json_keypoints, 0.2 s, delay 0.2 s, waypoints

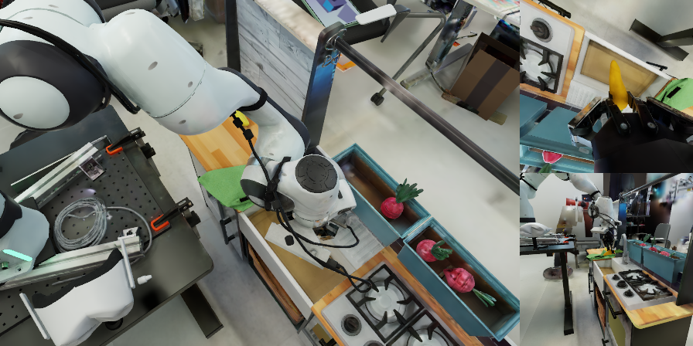R 584 -317 108, 12 4 -99, -48 88 -2, 33. Camera 306 -534 970, 27 42 -87, 84 -55 -1
{"arm": {"points": [569.8, -321.8, 227.0, 596.5, -340.7, 108.5, 571.2, -293.9, 107.3]}}

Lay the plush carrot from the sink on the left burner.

{"arm": {"points": [559.4, -394.8, 230.4, 584.5, -408.1, 113.4, 585.6, -388.1, 113.0]}}
